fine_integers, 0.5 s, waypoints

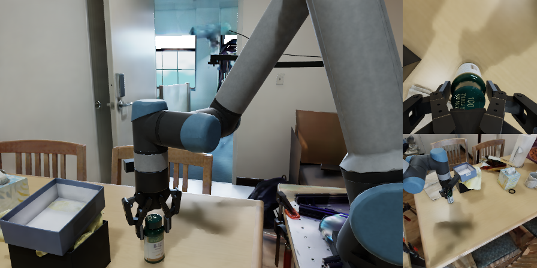R 470 -29 78, -1 0 -100, -78 -62 0, 53. Camera 253 522 443, 18 -96 -22, -98 -19 1
46962,-2949,7779,-28295,13601,111,5345

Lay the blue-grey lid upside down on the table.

47845,-4310,17928,-27294,12239,-524,6955
